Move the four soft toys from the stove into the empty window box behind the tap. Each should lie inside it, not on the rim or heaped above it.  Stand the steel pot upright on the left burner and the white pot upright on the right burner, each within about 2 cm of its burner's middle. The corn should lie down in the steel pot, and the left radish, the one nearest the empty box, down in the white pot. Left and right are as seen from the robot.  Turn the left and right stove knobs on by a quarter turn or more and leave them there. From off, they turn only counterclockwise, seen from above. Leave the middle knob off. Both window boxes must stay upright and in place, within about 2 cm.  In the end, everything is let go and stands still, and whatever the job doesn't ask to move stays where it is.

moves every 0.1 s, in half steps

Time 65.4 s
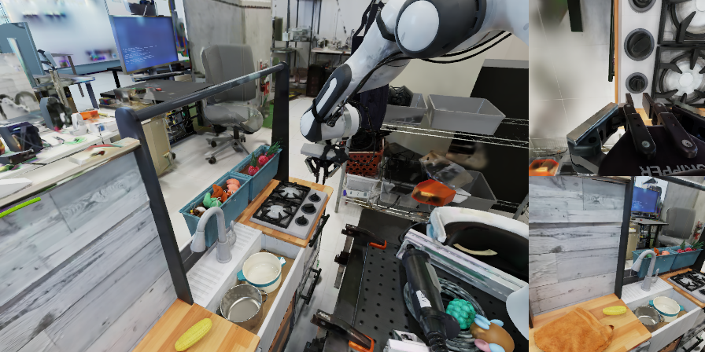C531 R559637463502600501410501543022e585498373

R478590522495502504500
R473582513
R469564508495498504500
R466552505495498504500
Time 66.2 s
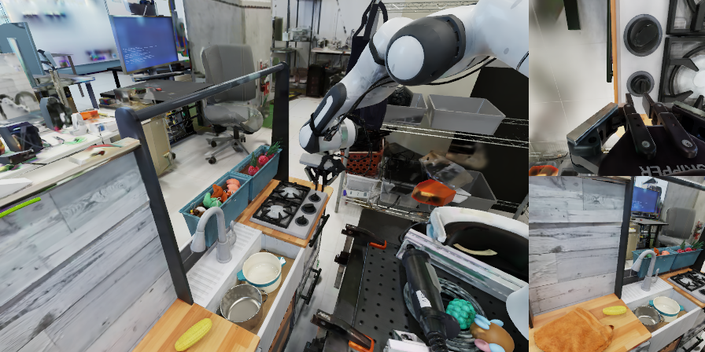C531 R560647465502600501410502544022e585509376

R472524497496496506500
R471524495495496504500
R472522499497496503500
R478514503
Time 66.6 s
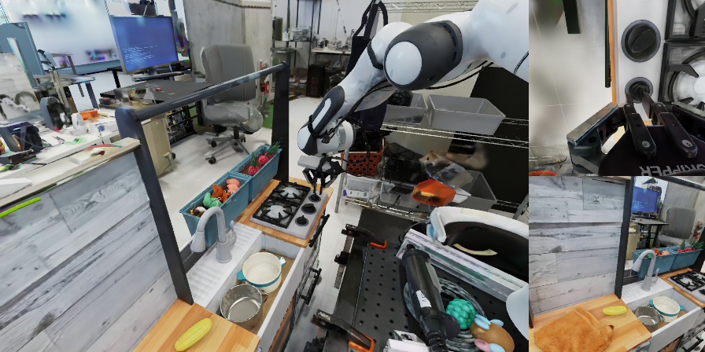C531 R557649464501600499410502544022e584511376

R485506507
R494498506
R499494503
R502494499
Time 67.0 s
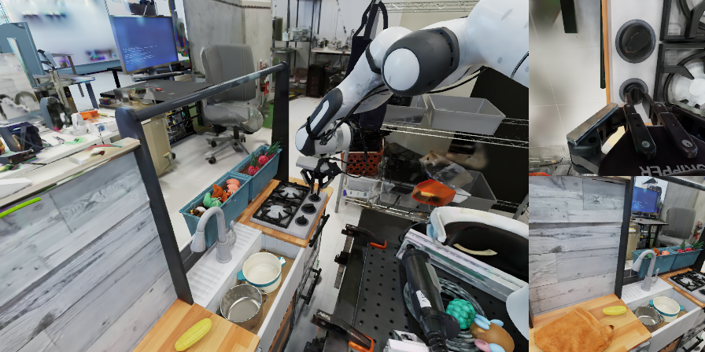C531 R556650465500600499410501543022e584513377

R504496499
R505496496
R505496496
R505496496
R505496496
R503496497
R503496497
R503496495
R501496496
R501498496
R501496496
R501496496
R501496496
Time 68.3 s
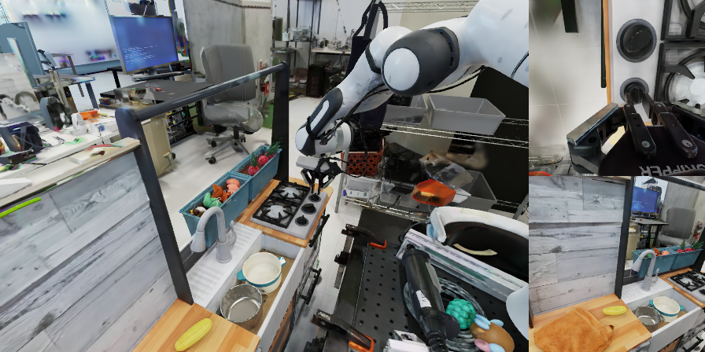C531 R556650465501600499410501543022e584513377

hold
hold
hold
R499506503
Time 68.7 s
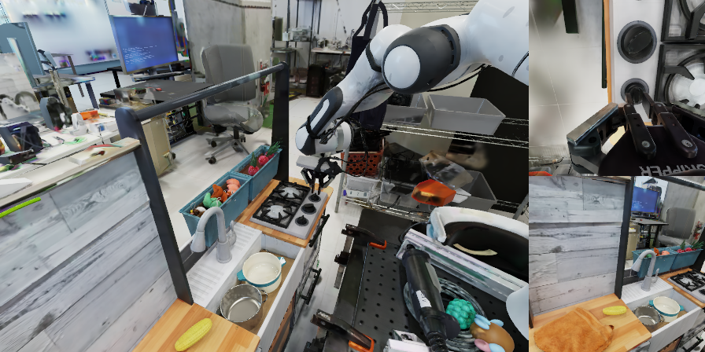C531 R556649465501600499410501543022e584512376

R497516503
R495524504
R495532504
R493540504
R492540507
R491540511
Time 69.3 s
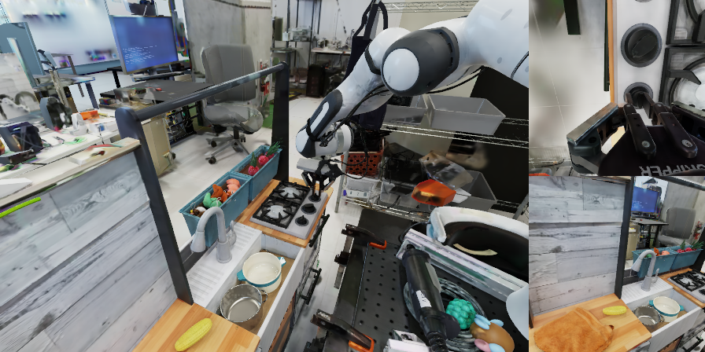C531 R557652463501600498410502543022e584513376

R489536516
R490536516
R491534518
R491534518
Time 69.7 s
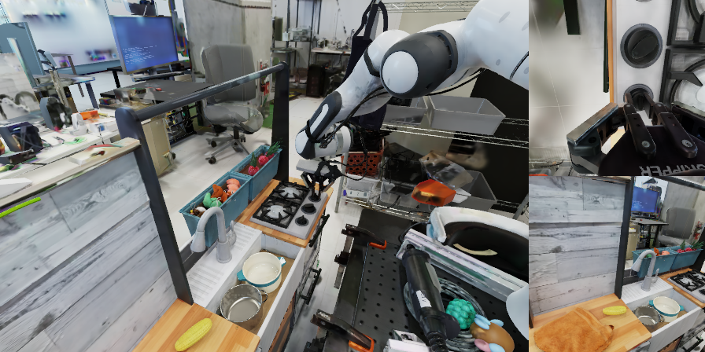C531 R556653463502600498409502542022e584514376

R491534518503502503478
R490536516503502503478
R492536515503502503481
R500536513503502501491
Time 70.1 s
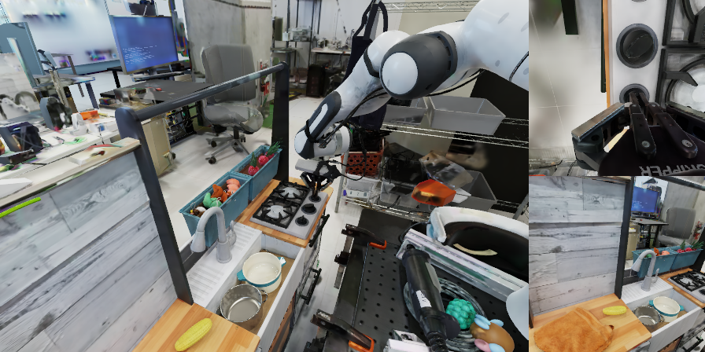C531 R555653464501600498410501543009e584514376

R500536513503502501491
R500536513503502501491
R500536513
R500536513
R500536513
R500536513
R500530513503478501491
R500528513503454501491
R500526513503408501491
R500524513501374502491
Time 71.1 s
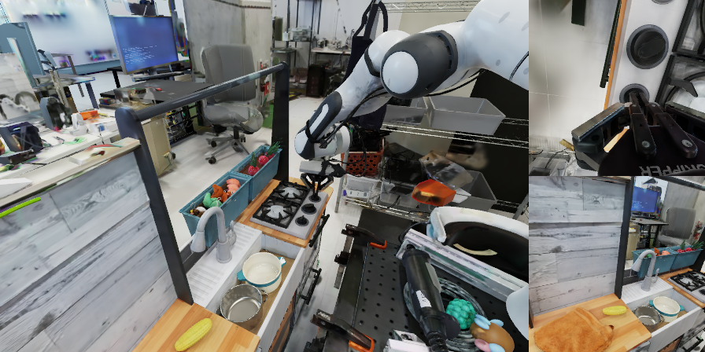C531 R555653464502600498403502525009e584514377

R498524513501352504491
R496524514500344506491
R494524513501340508491
R490524514501338508491
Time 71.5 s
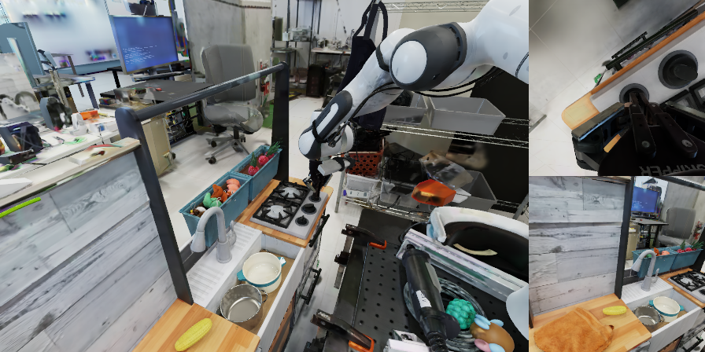C531 R557652464503600498419501441009e590514380

R487524513501344508491
R487524511501350508491
R484524508501398508491
R483526506502442506491
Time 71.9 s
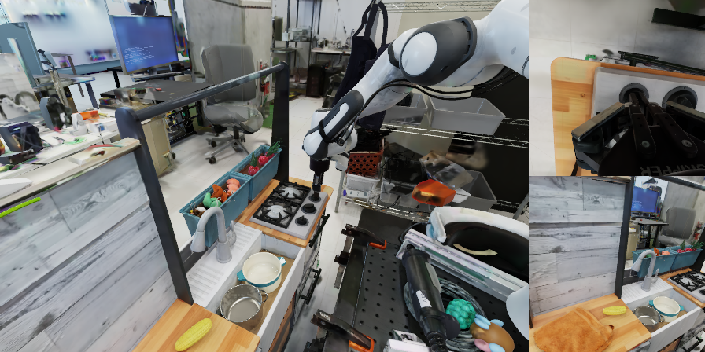C531 R557652465503600499474500404009e596514382

R483528506502474506491
R482530504502488506491
R500500500500500500491
R500500500500500500491
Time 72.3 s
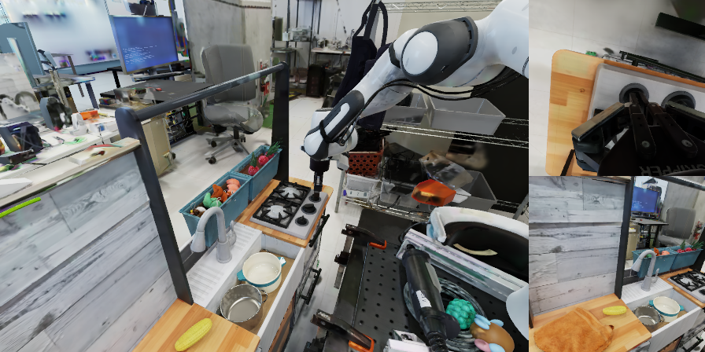C531 R557652465503600499481500402009e596514382

hold
hold
hold
hold
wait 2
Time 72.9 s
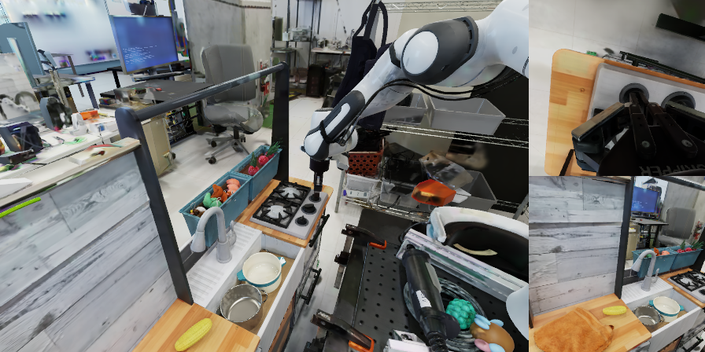C531 R557652465503600499482500402009e597514383

hold
hold
hold
R500496500500502500514
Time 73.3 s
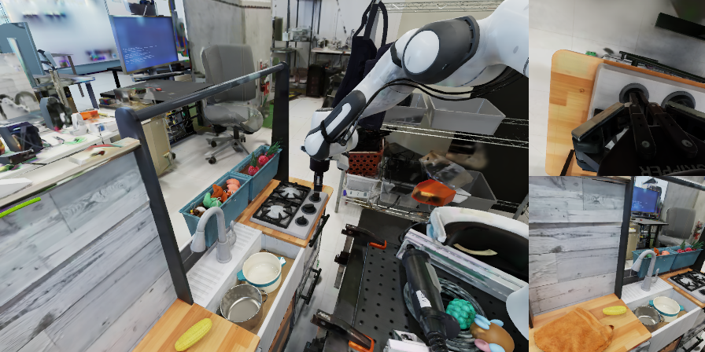C531 R557652465503600499481500402009e597514383

R500490500500500500513
R500478500500500500513
R502464506
R492442484502504499500
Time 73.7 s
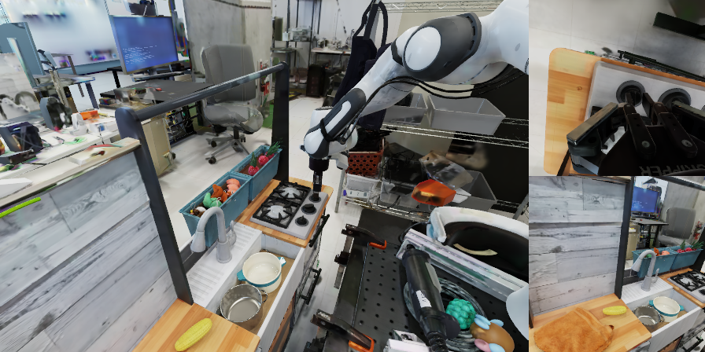C531 R556651464503600498480499402022e597511382

R481426460502508499500
R472438440502544499500
R469454432504578499500
R469476430506604498500
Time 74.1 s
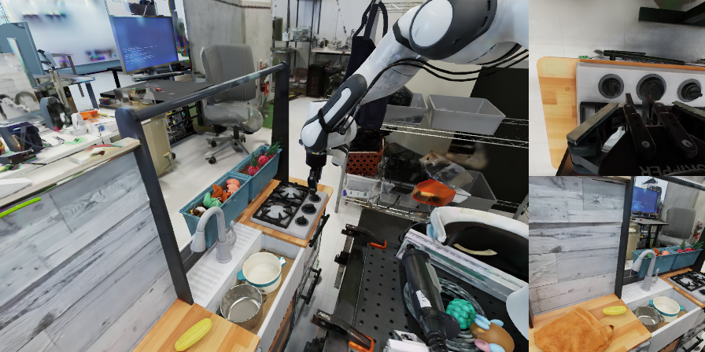C531 R551643455502600495458497409022e594502379

R472490435508616498500
R474498441510622499500
R474496447510624499500
R473494450512624498500
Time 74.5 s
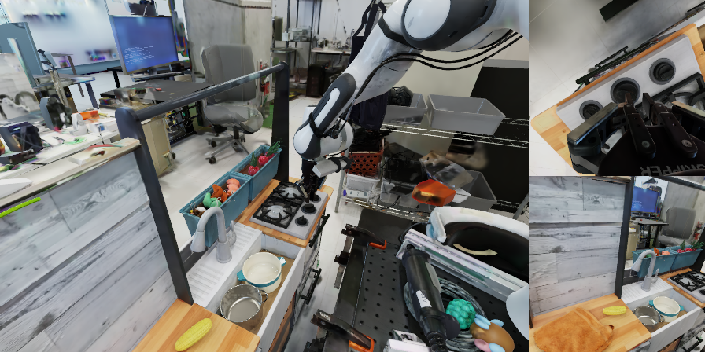C531 R545644442501600494414498450022e586497373

R472492452512626498500
R471492455512626498500
R469492456512626498500
R474500466510612499500
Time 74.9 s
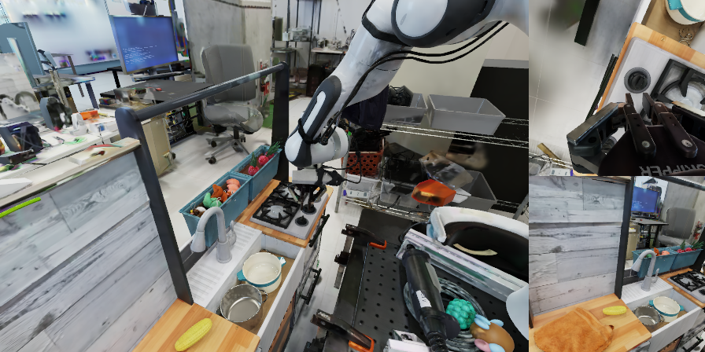C531 R540645431501600494401501511022e577494366

R478510478512598498500
R488518496511564501500
R495524510511536501500
R499524523511516501500
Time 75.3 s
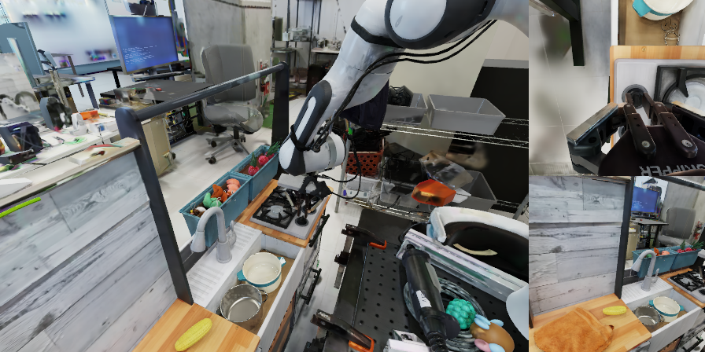C531 R538647425500600494409503542022e572494362

R500524534511508501500
R497520537511504501500
R495514535511502503500
R491510537511502503500
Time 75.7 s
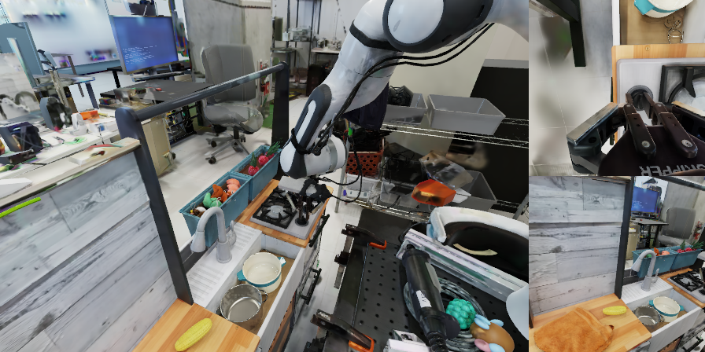C531 R539649425501600495410503544022e572495362

R491508537511502503500
R491508537511502503500
R491508537511500503500
R491508530509500501500
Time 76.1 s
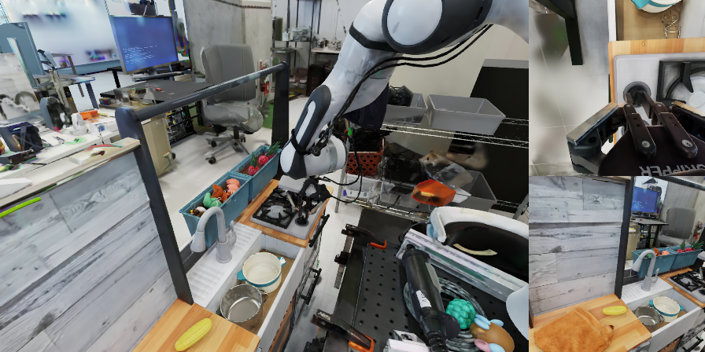C531 R539649427500600498411501546022e572495362

R492508521
R492506515
R494504508
R499502503
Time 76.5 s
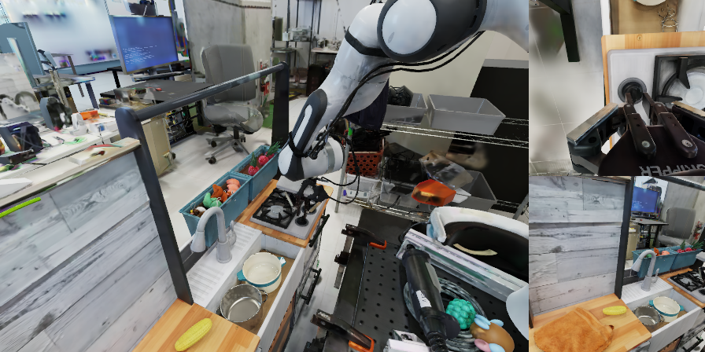C531 R538650429500600500411500546022e571497362

hold
hold
R502496499
R501496497
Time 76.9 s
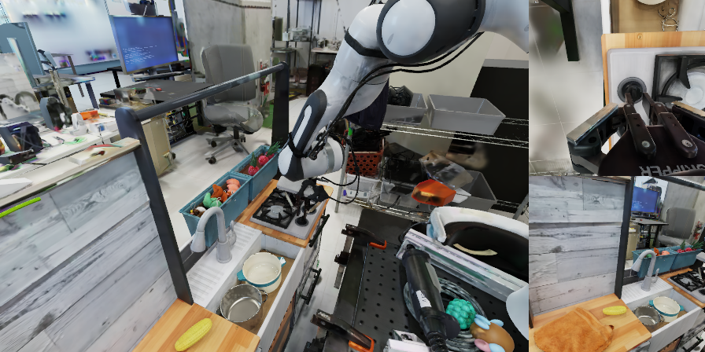C531 R538650429500600500411500545022e570498362

R501498497
R501498497
R501498497
R501498497
R501498497
R501498497
R501498497
R501498497
R501498497
R501498496
R499498496
R499498496
R499498496
R498502494
R498512494
R499518496
R501524496
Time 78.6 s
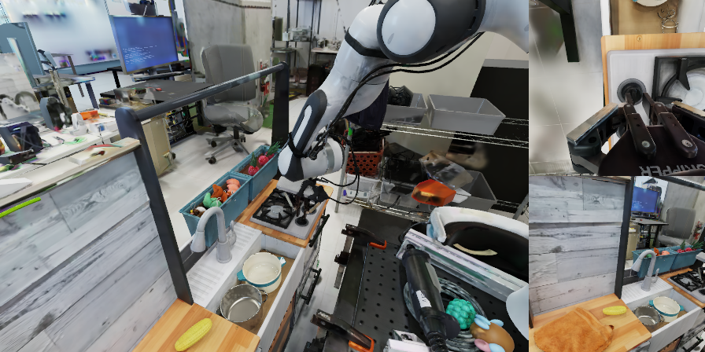C531 R538651429499600499411500545022e571498362

R501532497
R503534501
R499532504
R497530509
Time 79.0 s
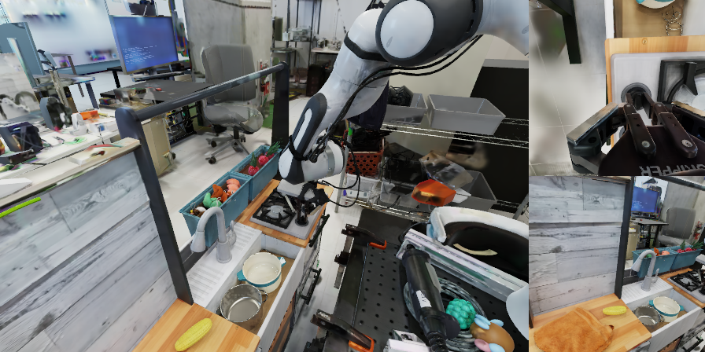C531 R538653427500600498411501545022e570499363

R496528512
R496530512
R496532512
R496532512502500499478
R495534510502500499478
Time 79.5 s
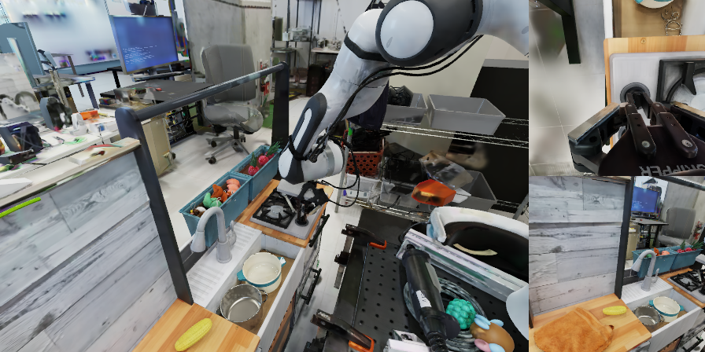C531 R538653428500600498411500545014e571499363

R497534509502500499481
R502528506502500499491e494532506
R502528506502500499491
R502528506502500499491
R502528506
R502528506
R502528506
R502528506
R502530506504476499491
R502530506504452499491
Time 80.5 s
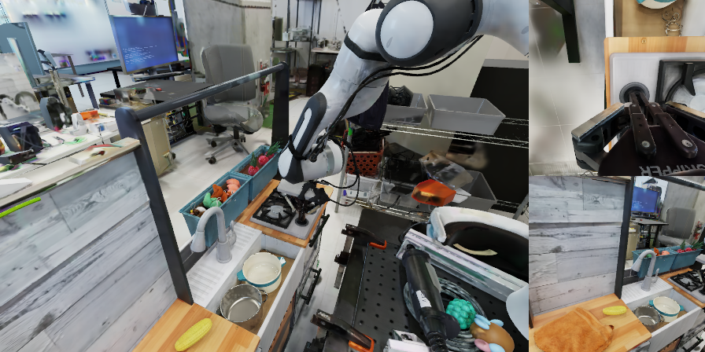C531 R538653428499600498408500540009e571499363

R502528506504408499491
R500524506504376501491
R500520506503354501491
R498518507503344503491
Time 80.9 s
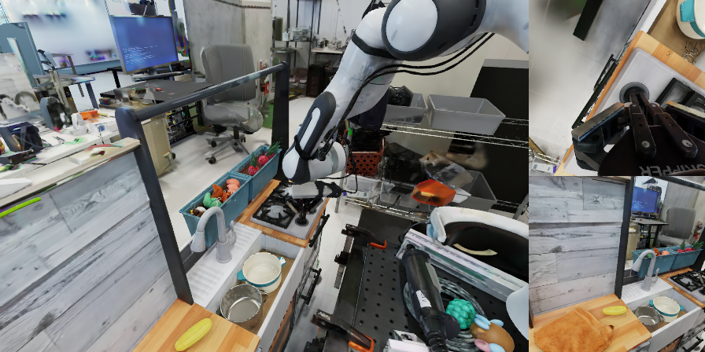C531 R538653428501600497400501490009e574499366

R496516508504340505491
R496516506504338505491
R494516506504344505491
R493516504504350505491
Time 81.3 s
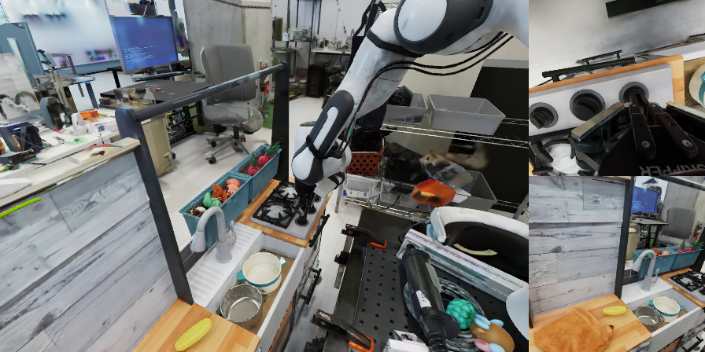C531 R539653428502600498447499415009e583498372

R490516503504396505491
R490518501504440505491
R490522501503472503491
R490524501505488503491
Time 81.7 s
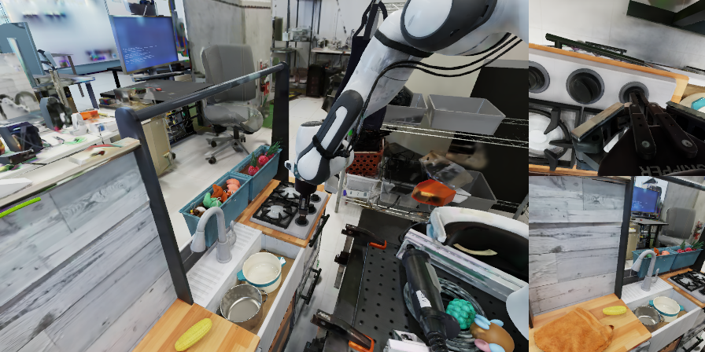C531 R539653429501600498478498403009e587499375

R500500500500500500491
R500500500500500500491
hold
hold
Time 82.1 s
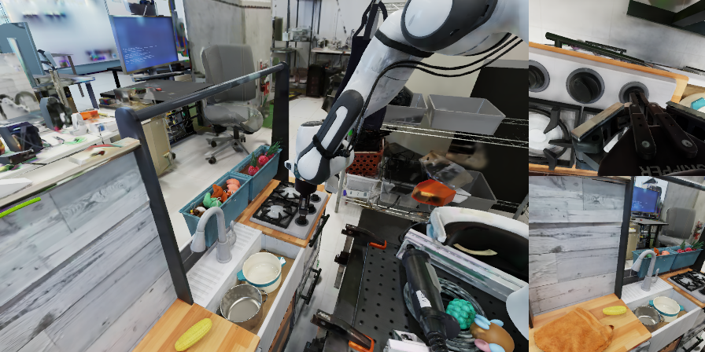C531 R539653429500600498478498402009e587499375

hold
hold
hold
hold
R500496500500500500514
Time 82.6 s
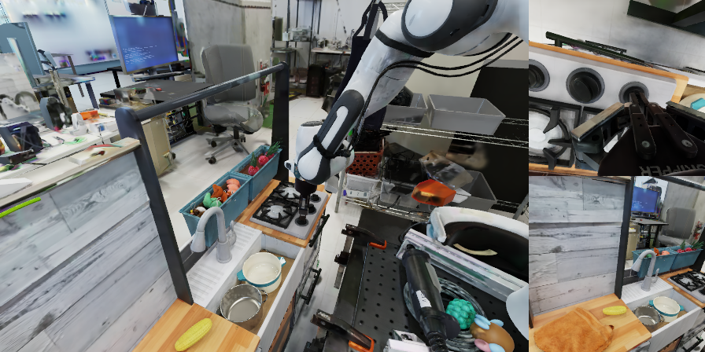C531 R539653429500600498479498402009e587499375

R500490500500500500513
R500478500500502500513
R503464501
R486438471
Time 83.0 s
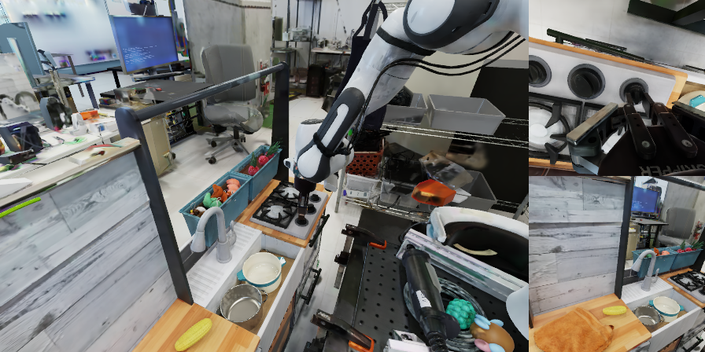C531 R537650429499600498479498402022e587497374

R470416440
R446414400
R433418373
R425440354500502494500
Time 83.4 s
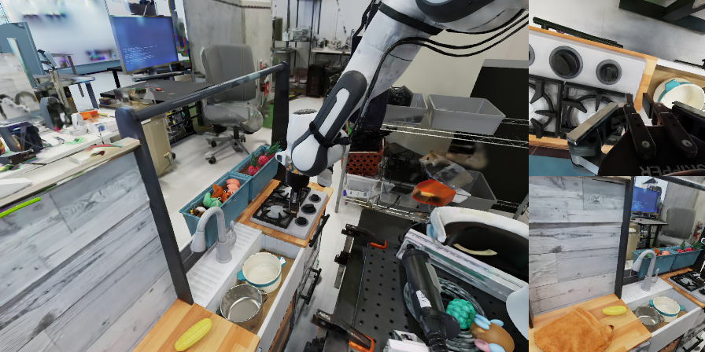C531 R528640417498600497480497402022e585488369

R424458346502504493500
R425474350503504495500
R427484355503504497500
R426488364504506499500
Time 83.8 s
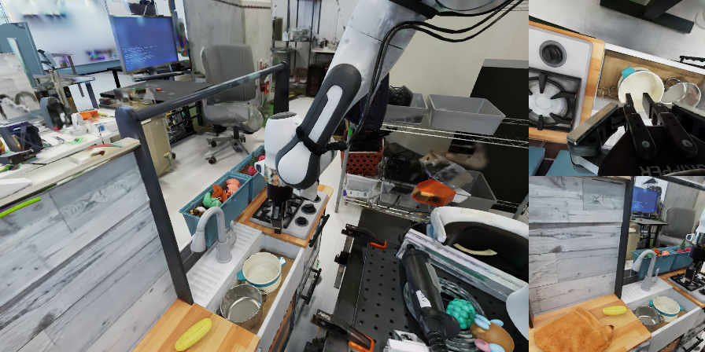C531 R514636393501600495481496402022e576482358

R424490369506506500500
R420490372506506500500
R418490373506506500500
R417490374506506500500
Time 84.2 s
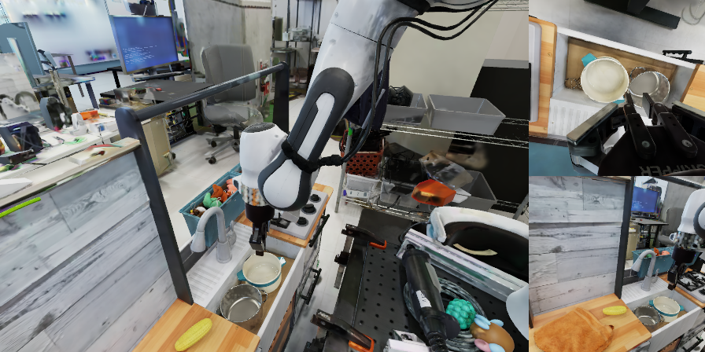C531 R501636371502600496481496402022e568481348

R415492374505506503500
R411492377505506503500
R408494379504508501500
R406496388504508501500
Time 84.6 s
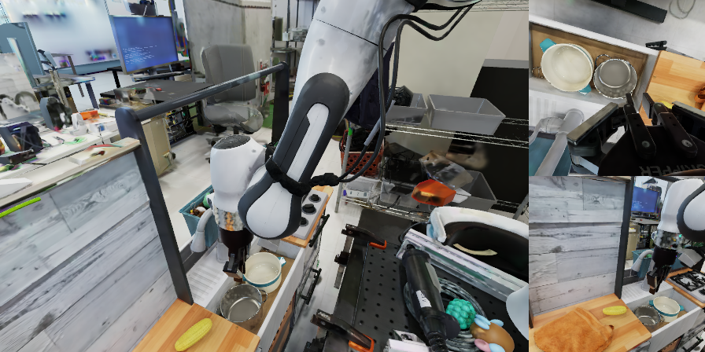C531 R488634349501600496482497402022e562481338

R406500394504508499500
R416506416506492500540
R424512436507478502540
R439518461512456504537
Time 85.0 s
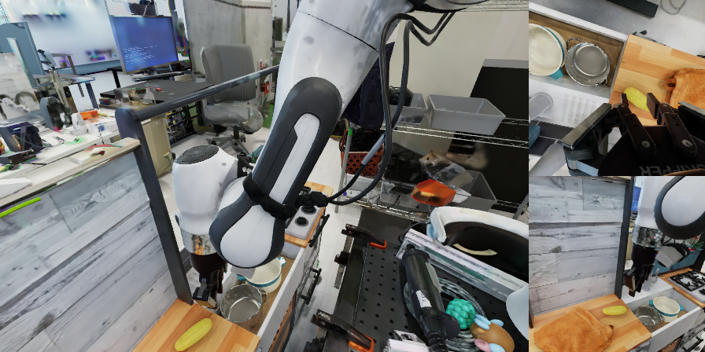C531 R477631333500600498488498401040e558482329

R449520479515436508527
R455520490518422509517
R456518493518416511508
R453516492517414513500
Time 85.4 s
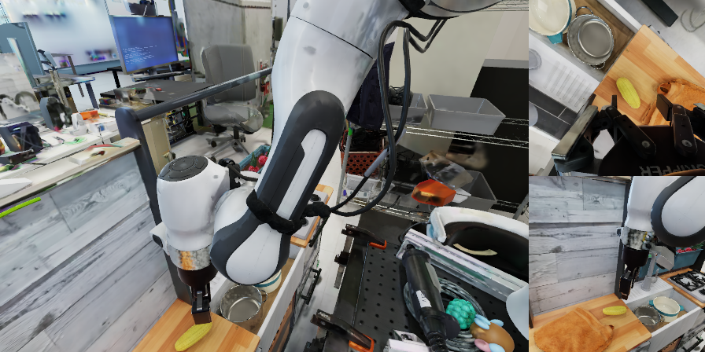C531 R473632330497600504521504402062e556484327

R452516488517412513500
R455516490515420514500
R457516491513430513500
R467516496509452510500
